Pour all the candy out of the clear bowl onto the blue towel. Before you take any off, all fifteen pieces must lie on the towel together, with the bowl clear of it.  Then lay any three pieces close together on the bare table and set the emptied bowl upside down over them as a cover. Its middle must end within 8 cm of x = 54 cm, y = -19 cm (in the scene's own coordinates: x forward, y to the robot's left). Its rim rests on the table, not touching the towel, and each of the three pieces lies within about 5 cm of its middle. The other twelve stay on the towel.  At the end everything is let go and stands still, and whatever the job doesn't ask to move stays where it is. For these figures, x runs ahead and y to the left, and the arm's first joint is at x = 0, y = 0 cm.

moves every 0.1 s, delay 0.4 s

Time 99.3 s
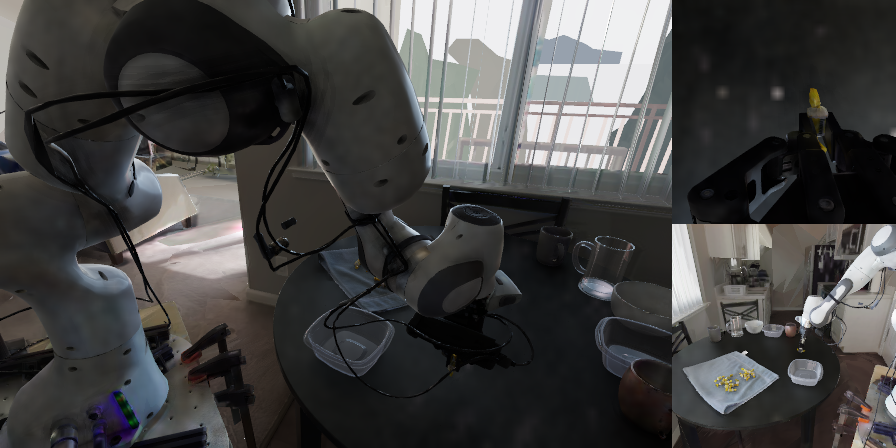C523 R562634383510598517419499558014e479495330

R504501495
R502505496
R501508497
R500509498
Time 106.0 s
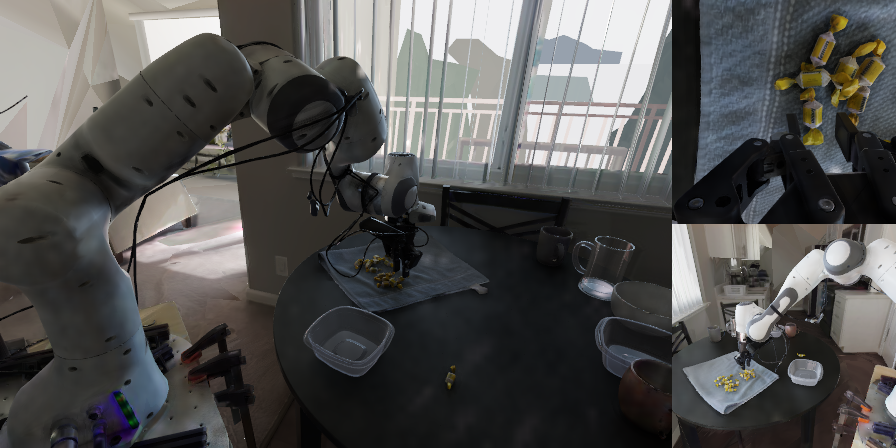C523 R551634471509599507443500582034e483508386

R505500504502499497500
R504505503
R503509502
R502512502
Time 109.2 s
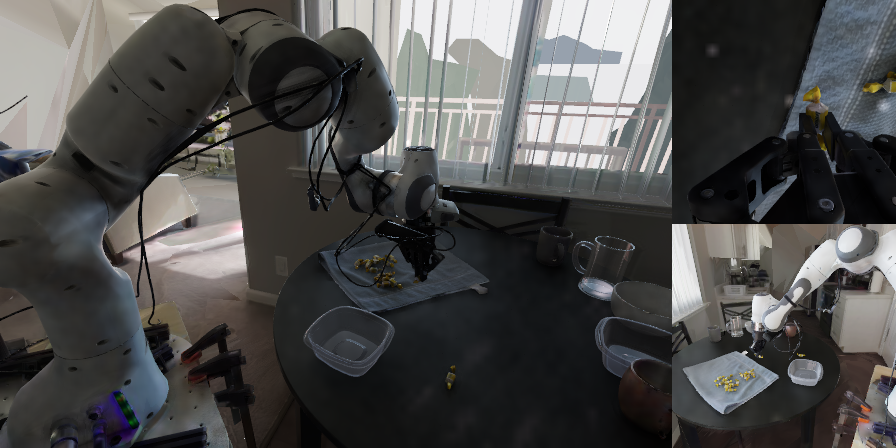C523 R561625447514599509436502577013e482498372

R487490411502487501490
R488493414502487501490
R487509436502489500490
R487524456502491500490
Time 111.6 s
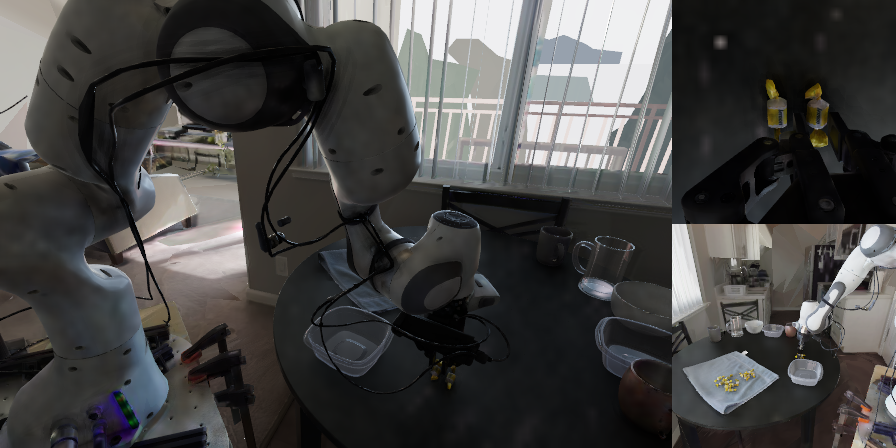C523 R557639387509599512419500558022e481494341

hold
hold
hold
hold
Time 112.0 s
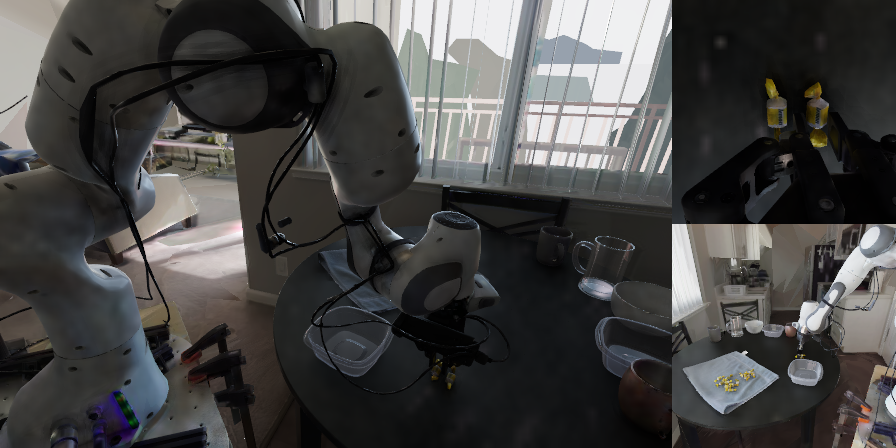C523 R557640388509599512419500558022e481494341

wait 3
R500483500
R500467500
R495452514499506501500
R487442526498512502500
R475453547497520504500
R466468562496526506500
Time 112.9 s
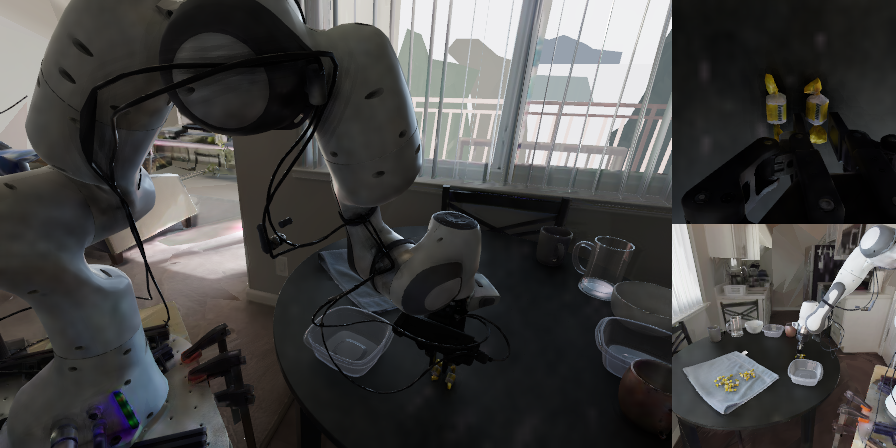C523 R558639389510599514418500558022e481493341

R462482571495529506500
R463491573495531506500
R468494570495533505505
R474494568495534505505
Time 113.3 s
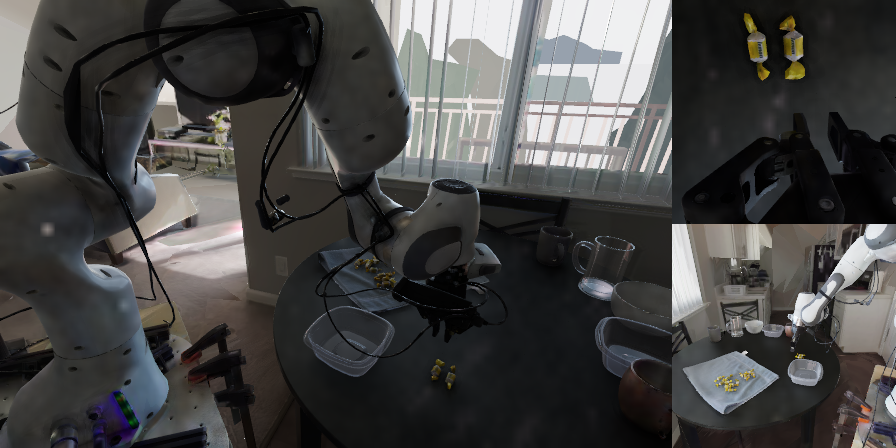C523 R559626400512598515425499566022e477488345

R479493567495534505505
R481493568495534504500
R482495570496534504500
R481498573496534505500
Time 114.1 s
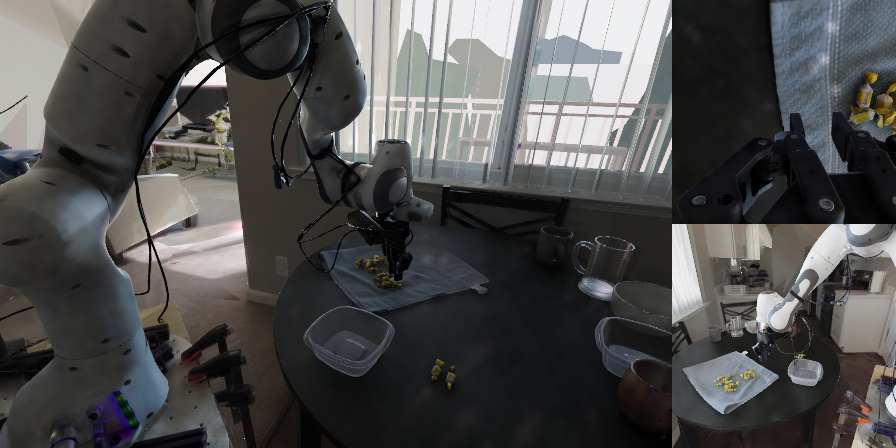C523 R541621454510599506477497597028e471487380

R492505544497522504505
R496505531497518504505
R500504515497512503500
R501503504497509503500
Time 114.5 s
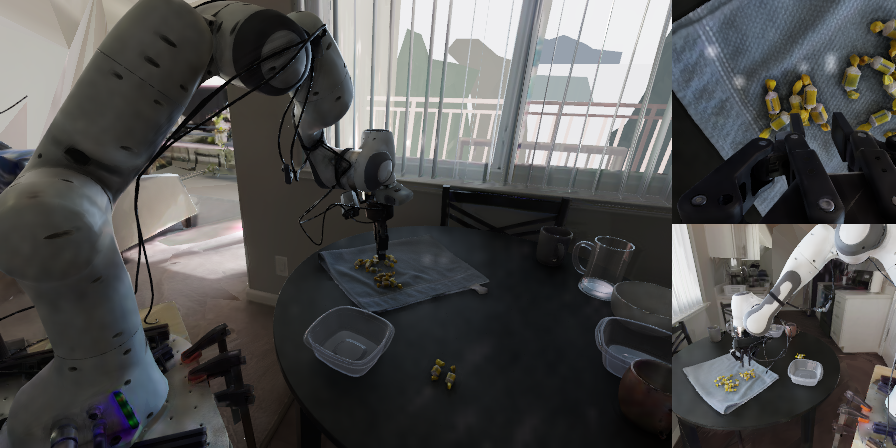C523 R536620474509600503502497600028e470493392

R500503498497507503500
R499502496497505503500
R497501496497505503500
R496501496497504503500
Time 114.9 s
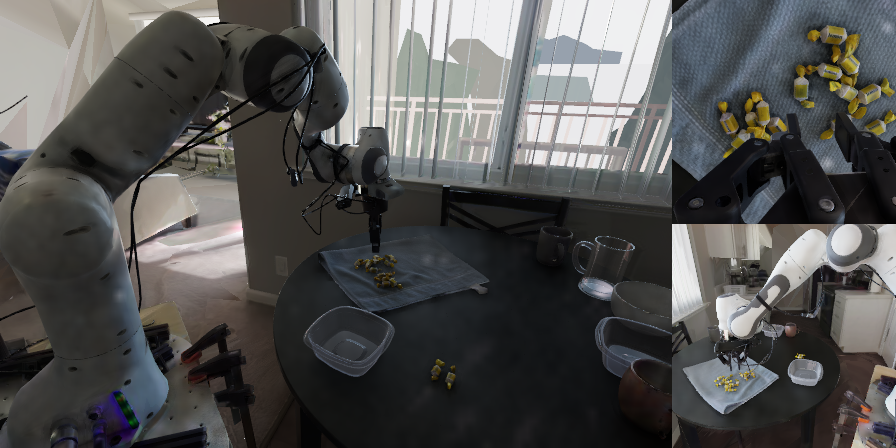C523 R534621485508600501515497599033e469498399

R496500497498503502500
R497500498
R498500499
hold
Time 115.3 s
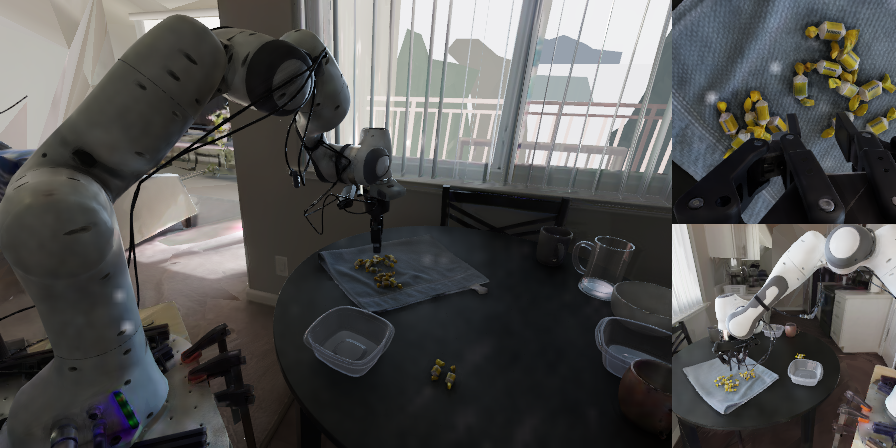C523 R535622485507600500518499598033e469500399

hold
hold
hold
hold
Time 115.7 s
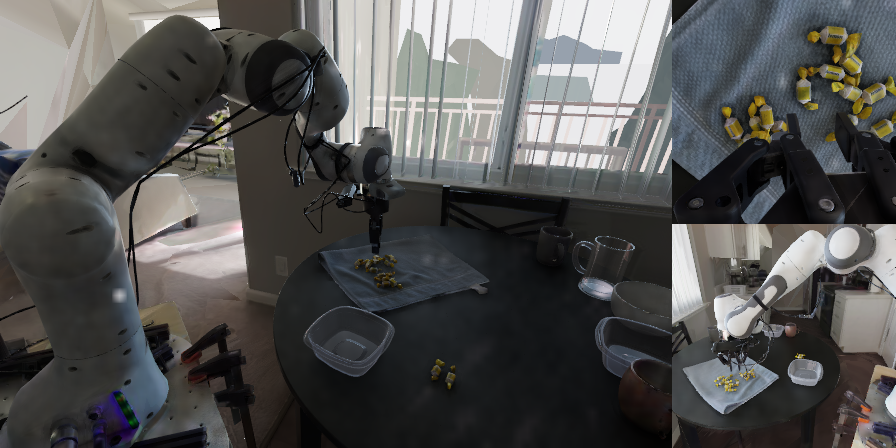C523 R534622485505600499520500598033e469500400

hold
R500510499500499500500
R500521499500497499500
R499532500500496499500
R500539501501494499500
R502536504502493498500
R505529505502493497500
R507518505502494497500
R507508506502495497500
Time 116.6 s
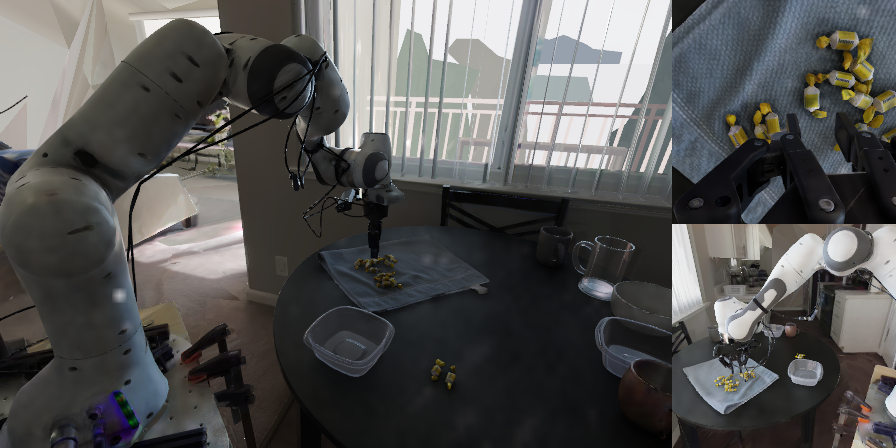C523 R533627483504600497520502598033e470502401

R507503506502495497500
R507501505502496497500
R506501505502496497500
R506502504501496497500
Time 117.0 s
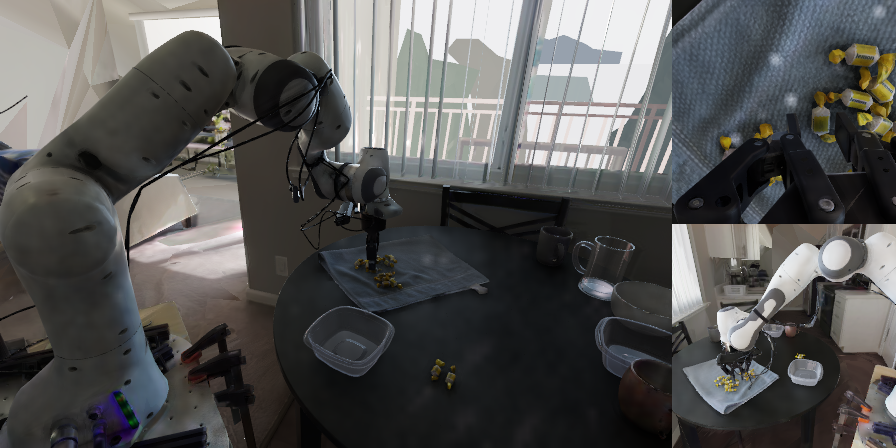C523 R532635483503600497518502598033e471506402

R504502503501497498500
R503502502
R502506501
R502509500
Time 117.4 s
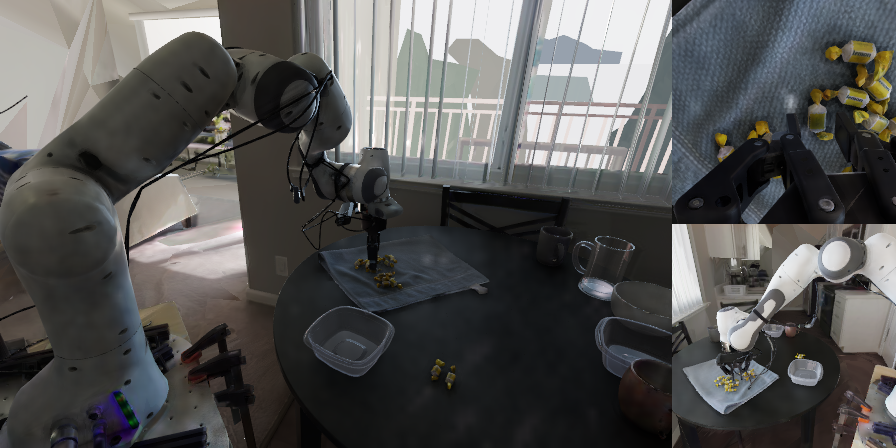C523 R533635484504600498516501599033e471506403

R501511500
R501512500
R501508501500500500467
R501504501500500499467
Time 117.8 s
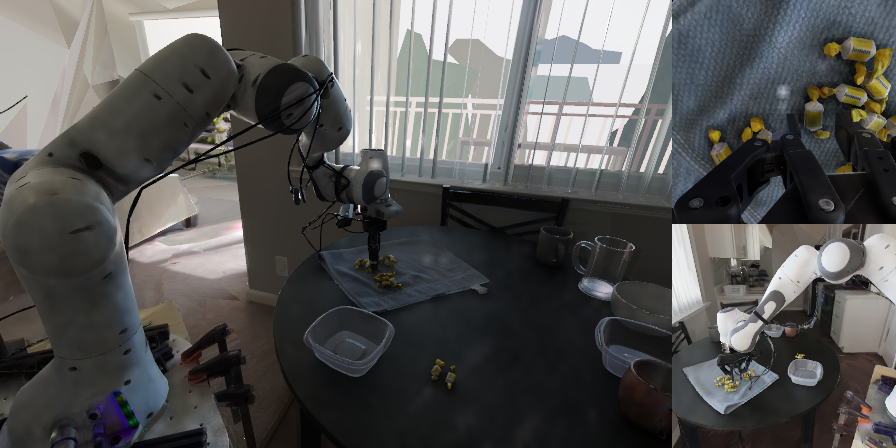C523 R534636484506600499514500599033e472507403

R501500501500500499470
R500499501500500500480
R500498500500501500486
R500498500500501500486
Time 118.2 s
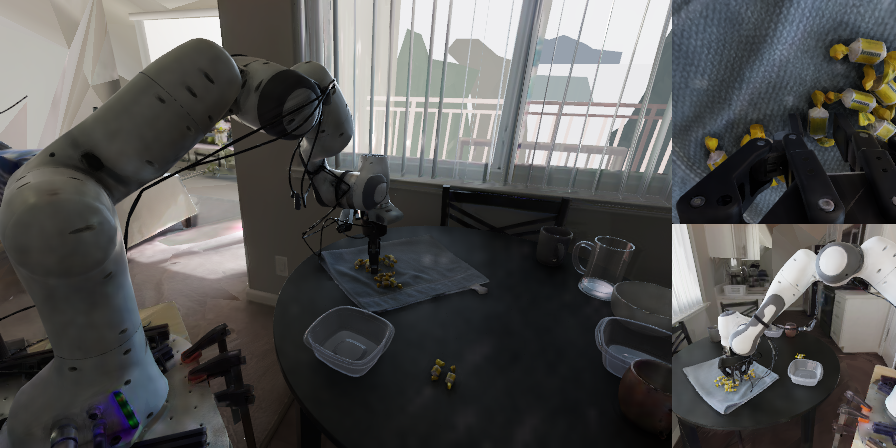C523 R534639484506600499514500599025e472509403

R499499499500501500486
hold
hold
hold
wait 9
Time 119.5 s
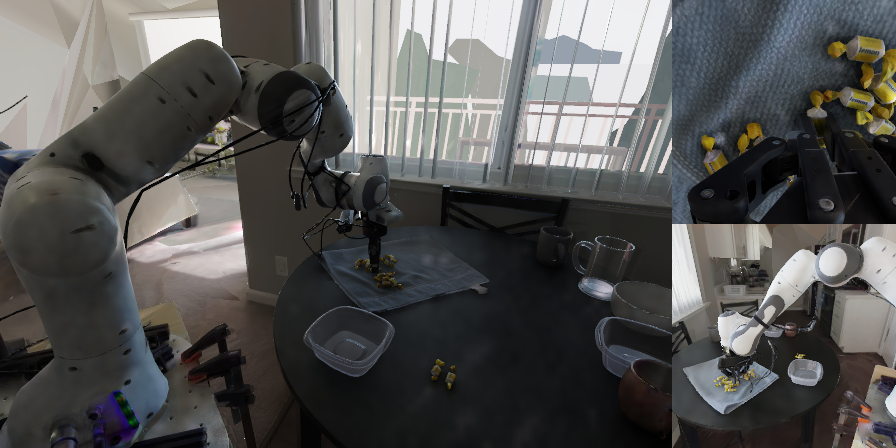C523 R534639485506600499514500599013e472510404

R499482499
R500464500
R501441491500497500490
R500424480499494501490
R501437451498485503490
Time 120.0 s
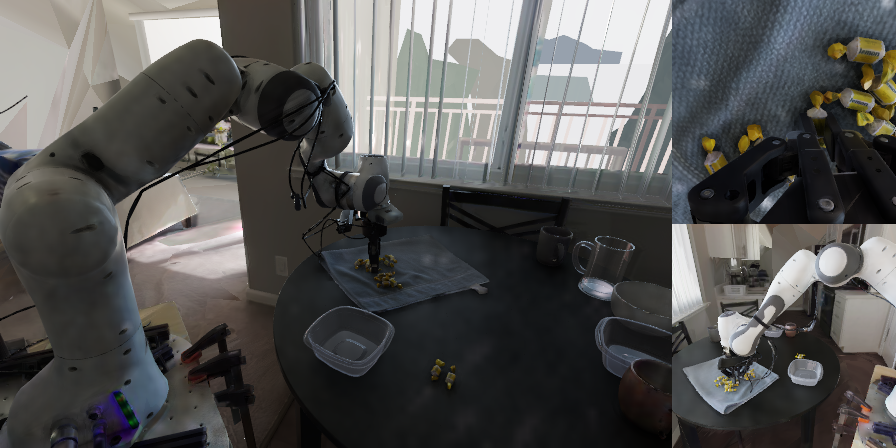C523 R534639485506600499514500599013e472509403

R503456427498477504490
R504479408498472504490
R505493402499469504490
R504497406500468503490
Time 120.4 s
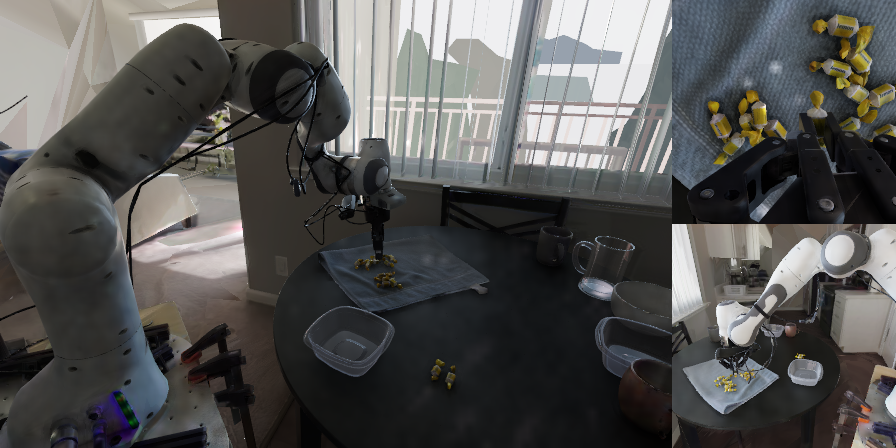C523 R537625484510599501512498599014e470501400

R503497411501467503490
R504494415501466502490
R506492417502466501490
R507491418502466501490
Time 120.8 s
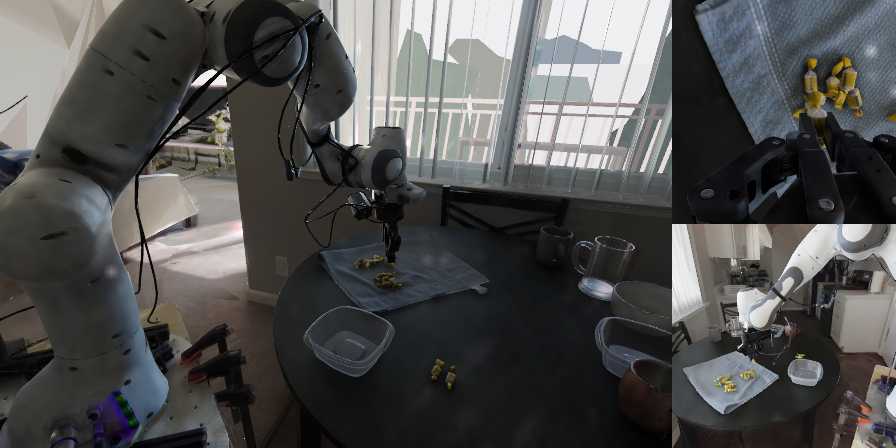C523 R542618459508600499487502599013e469488386

R509491418502466500490
R510491420503466500490
R511492422503466500490
R510505433503470500490
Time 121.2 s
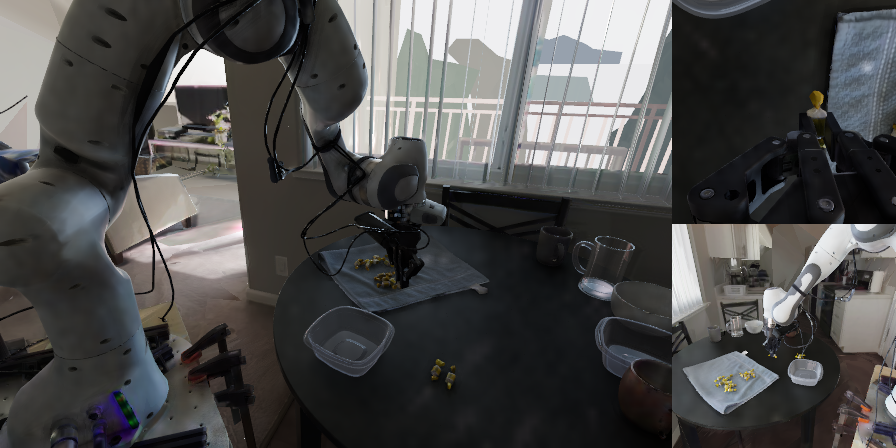C523 R545619430505600500458502591013e469482371

R510518444503473500490
R506534470503481500490
R506547491503487499490
R507546505503491499490
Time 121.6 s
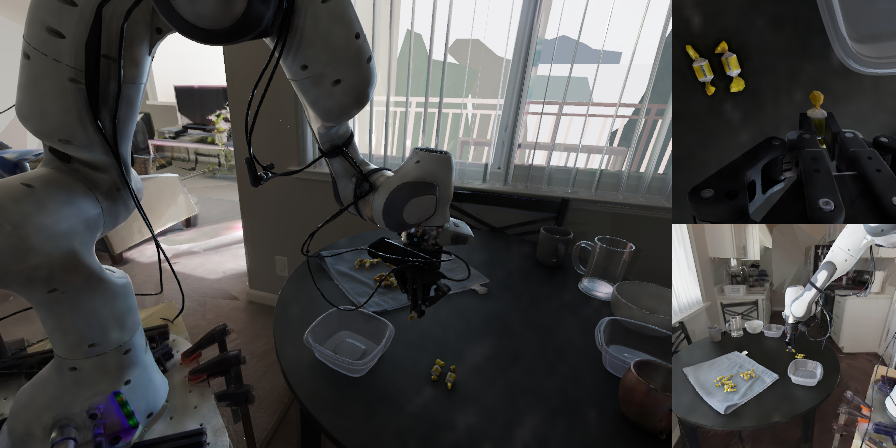C523 R548619402504600502432501573013e468479358

R508541510502494499490
R511525510502495498490
R515512509501496498490
R516503507501497498490
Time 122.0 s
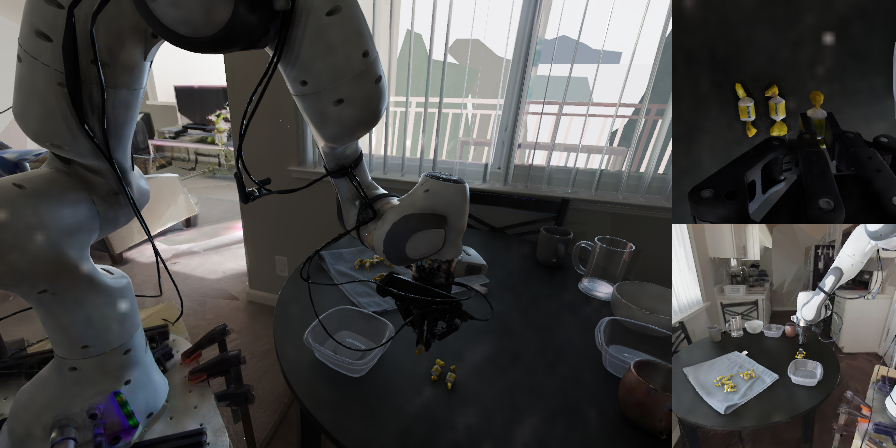C523 R547628389502600503421500562013e471481351

R516499506500497498490
R515499506500497498490
R514500506500497498490
R511505505
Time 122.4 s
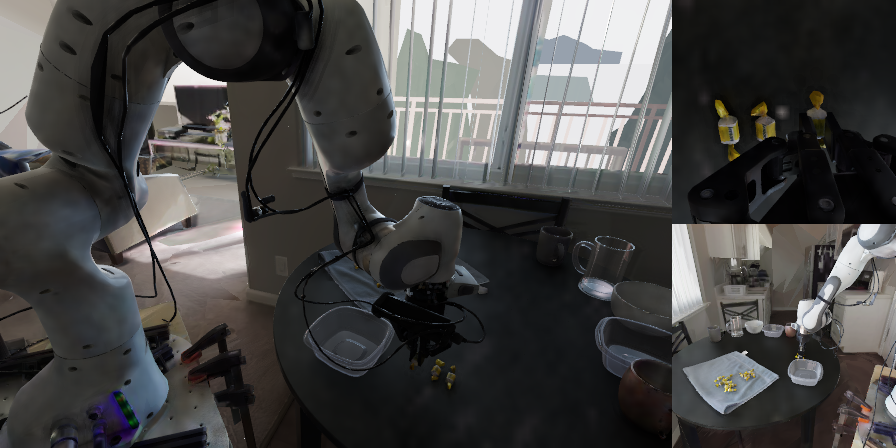C523 R546637390502600505420498560013e476486351

R507511503
R503513501
R502514500
R502509501501500500514
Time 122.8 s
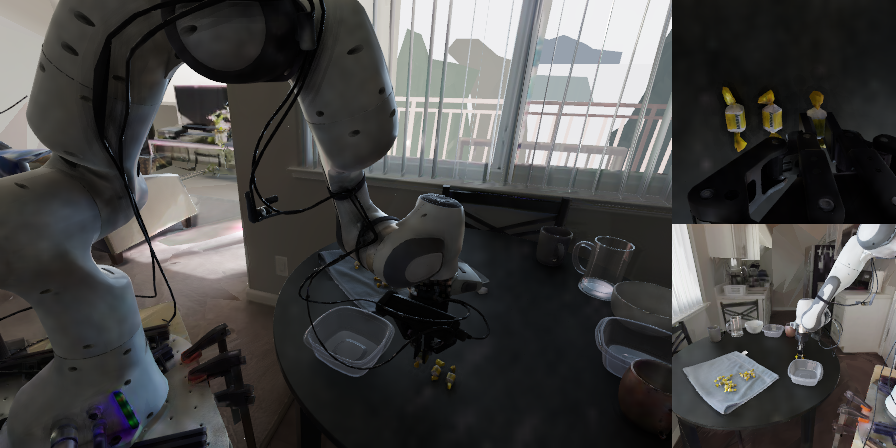C523 R548636391503600505419500559013e477487352

R503505501501500499510
R503502501501500499510
R502500501
R502500501
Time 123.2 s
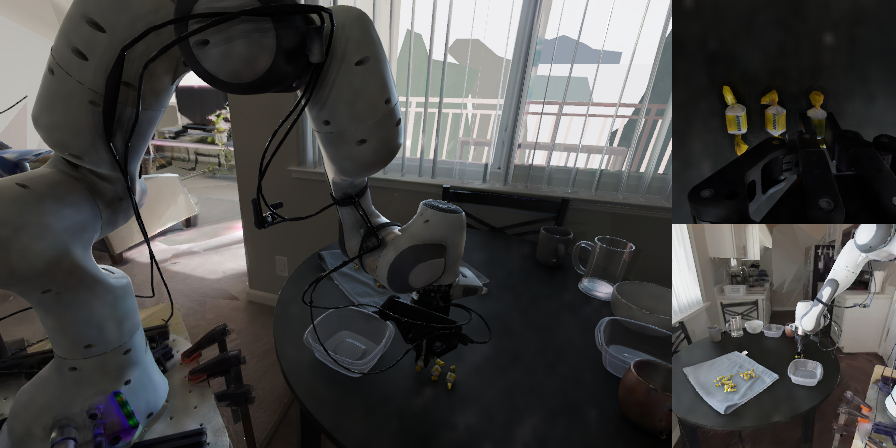C523 R549639391503600504419500558013e479489352

hold
hold
hold
hold
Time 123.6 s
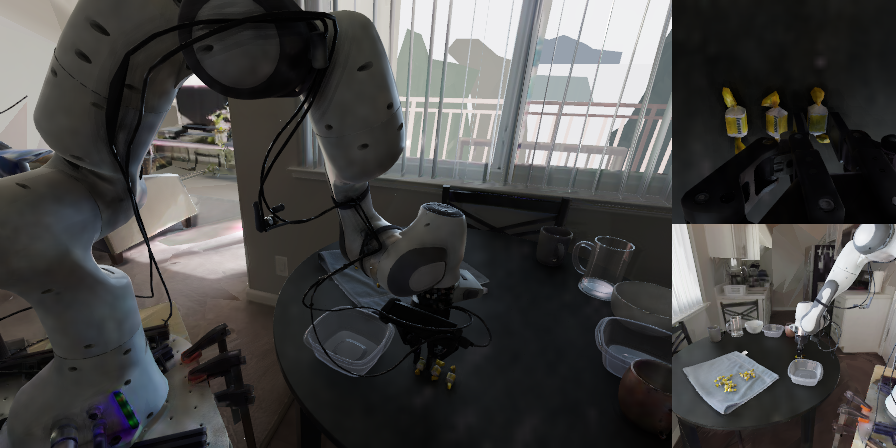C523 R549640391503600505419500558023e479490352

hold
hold
hold
hold
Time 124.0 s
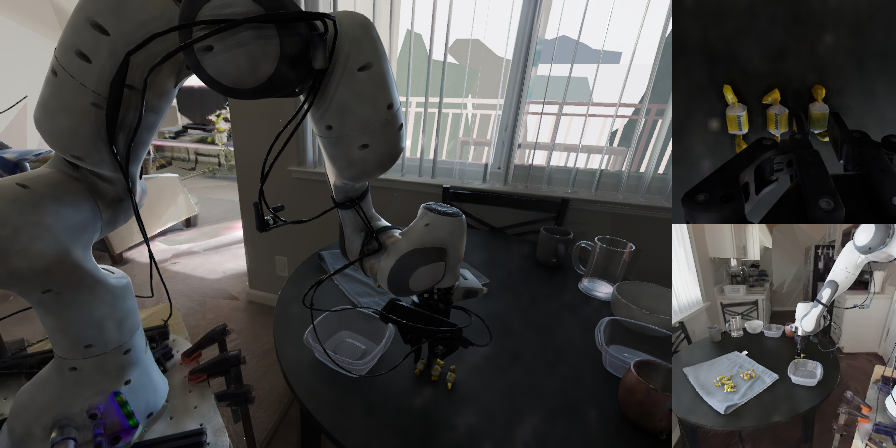C523 R550640391504600505419500558023e479489352

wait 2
R500481500498500498500
R500463499496500495500
R494437502492501490500
R484416504488502485500
R460426510484503482500
R452445510486503484500
R439465514487504484500
R445479509490504487500
R440486511489504485500
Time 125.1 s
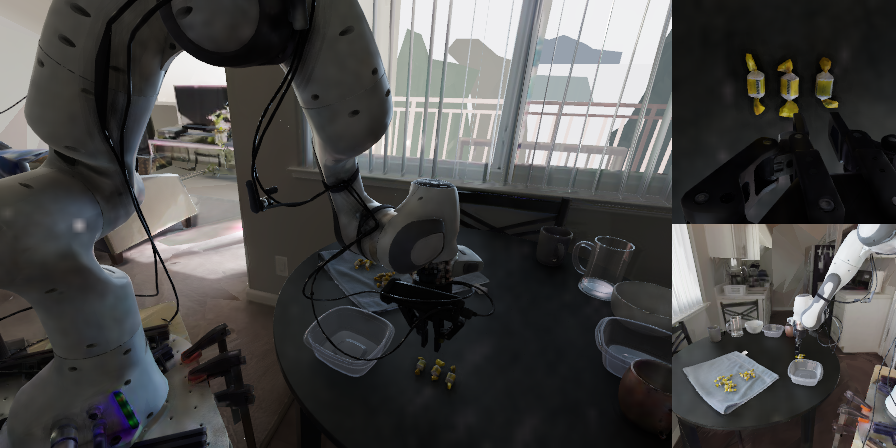C523 R553627393514599499418512556023e472482357

R451489508492504487500
R441488512488505483500
R432485516483505478500
R421483522480505473500
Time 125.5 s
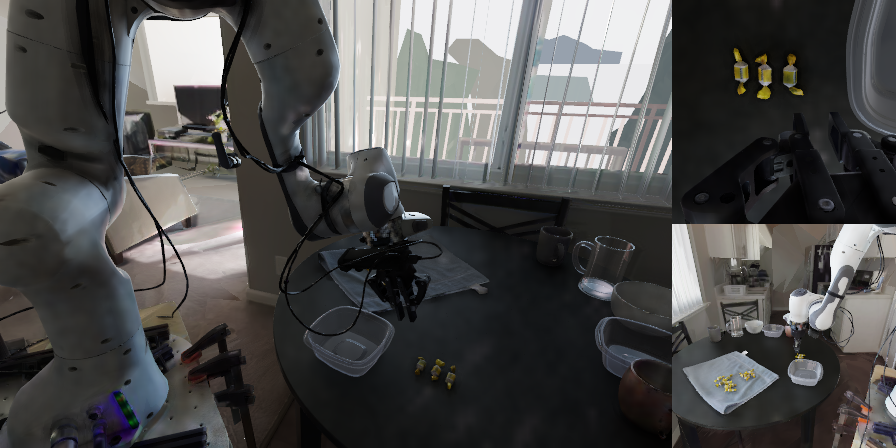C523 R539617400530594484422533553023e457472367

R415481528479505470506
R415479529479504469506
R422488525479503468505
R428501522479504468500
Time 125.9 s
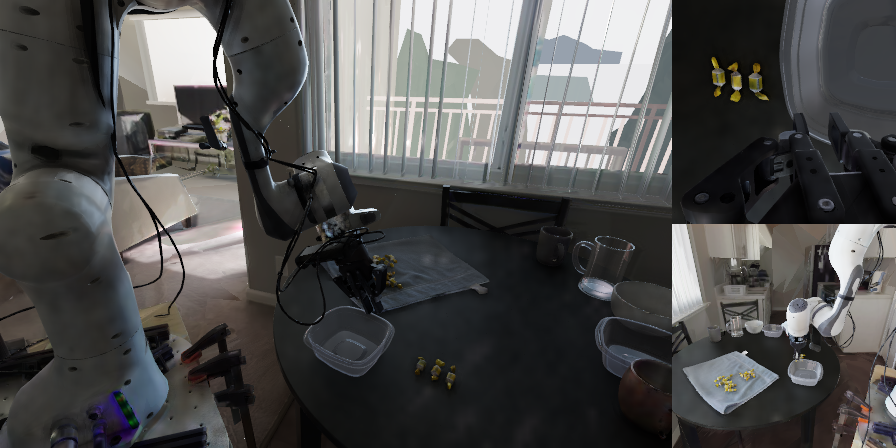C523 R522618407543586472429551549023e448469375

R454526511480505472500
R476548504482506477500
R495552496486507483500
R505547492489507487500
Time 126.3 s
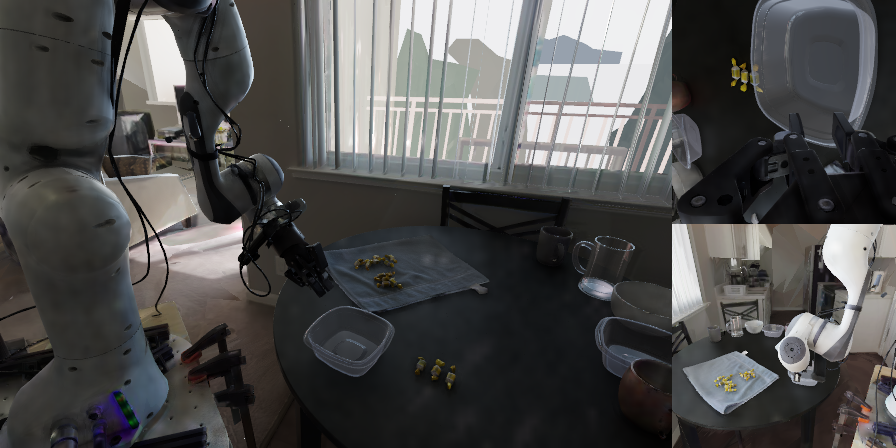C523 R496614418566561456450579535029e439471388

R509528494493506491500
R508511498496504493500
R504498501498502495500
R502491502498501496500
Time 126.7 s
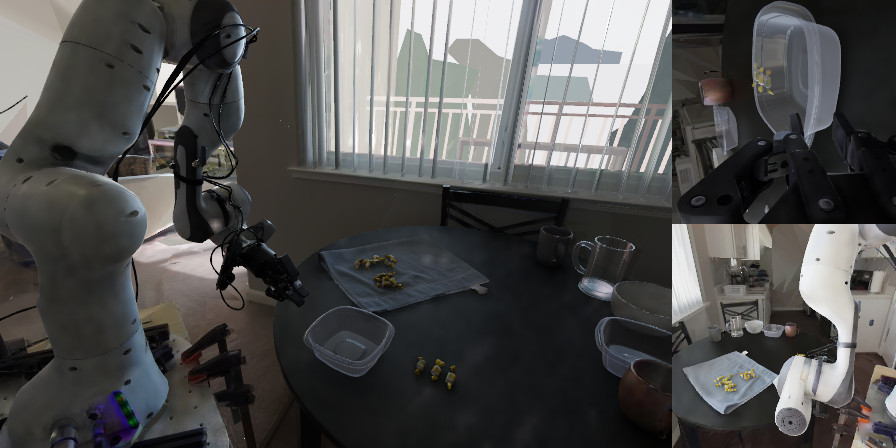C523 R486624421575539447468592522029e440486409

R500489500499500496500
R500489499498500496500
R499491498499500497500
R498494498
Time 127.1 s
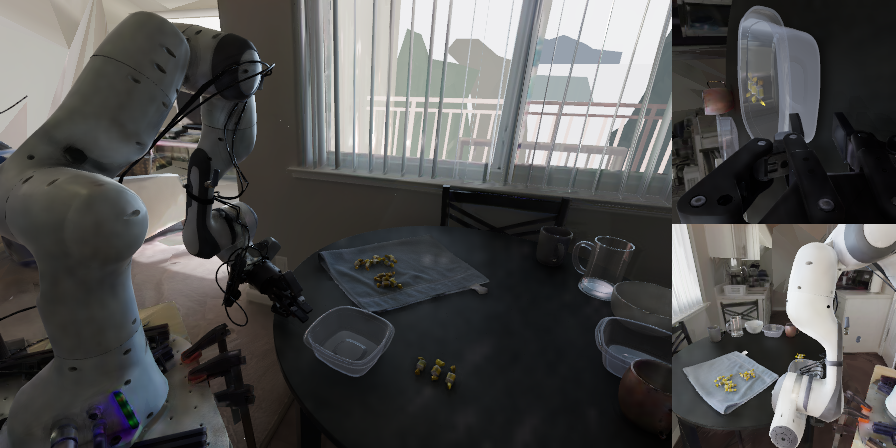C523 R488632420575534443472594520029e444496416

R498496498
R498498498
R498498498
R498499498
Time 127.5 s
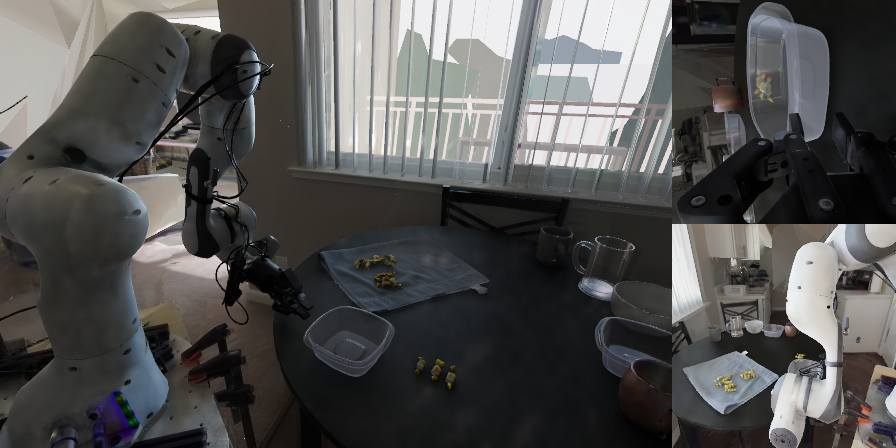C523 R488630420576531443475595518029e443496416

R498499498
R498499498
R499499498
R499499499
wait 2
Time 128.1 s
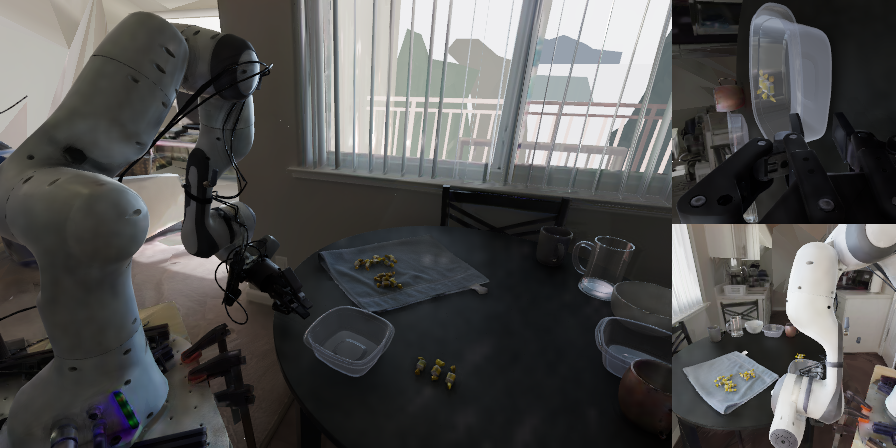C523 R488630420576530443476595519029e443496417

hold
hold
hold
hold
hold
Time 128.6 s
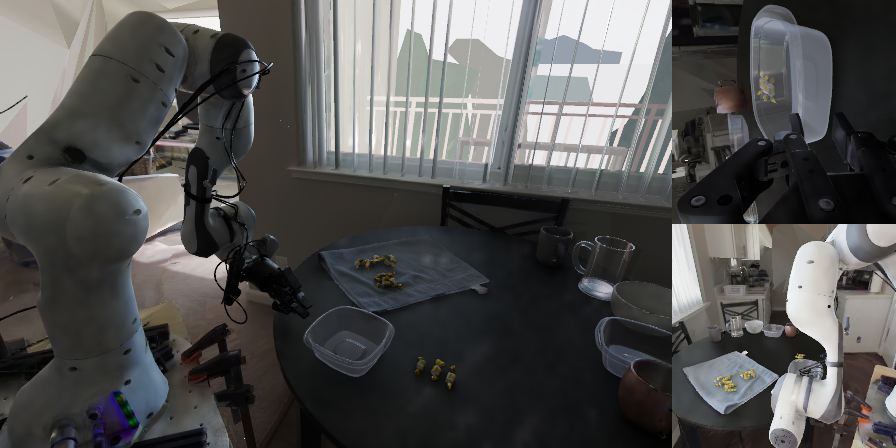C523 R488629420576531443476595519029e443496416

R509503493
R518505485
R523505483500499501500
R525506484
R522507489
R519507492502498501500
R514506497502497501500
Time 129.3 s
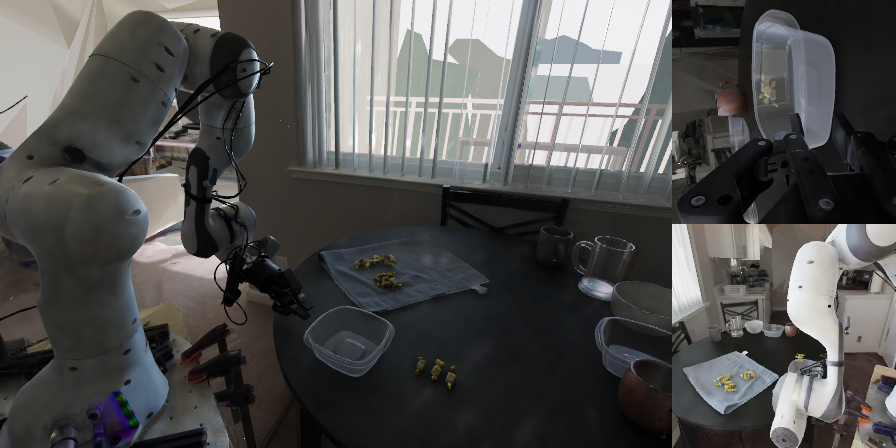C523 R489629418576530442476595518029e443496416

R510505500502497501500
R507505502502497501500
R506505503502497501500
R506505503502498501500
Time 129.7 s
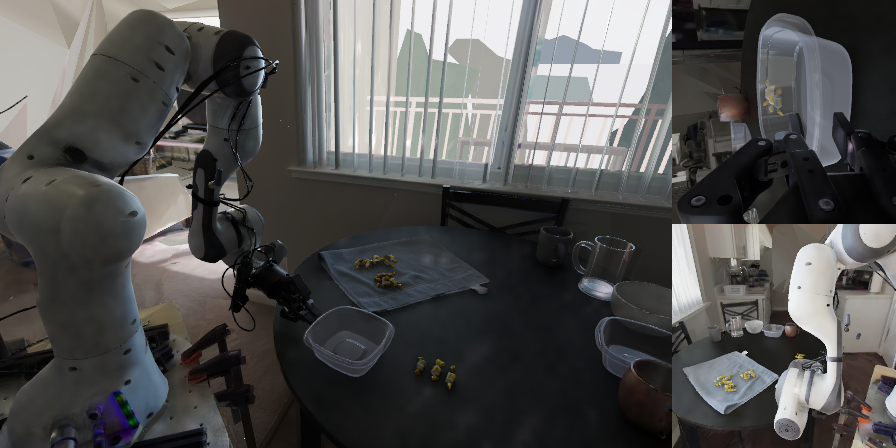C523 R494629413575529441476596517029e446495415

R506505503502498501500
R505504502502498501471
R504503501501499501471
R502501500501499500473
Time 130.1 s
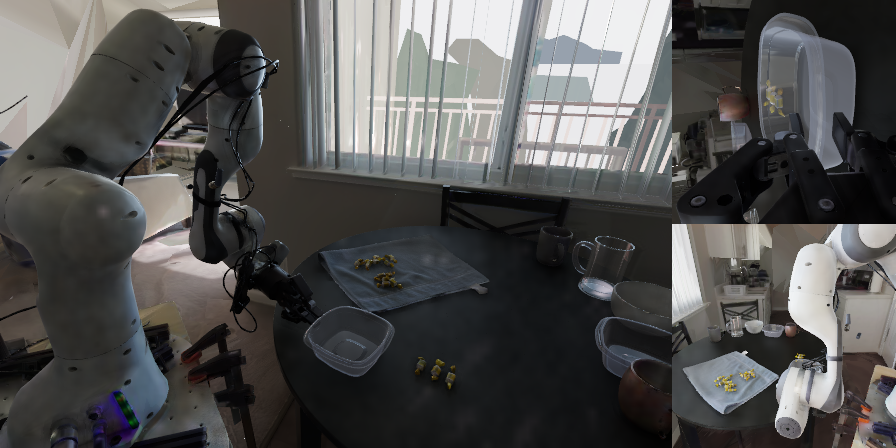C523 R495630413576529441476596517029e446495414

R500501500500500500484
R499504501500500501489
R499504501500500501489
R499504501500500501489
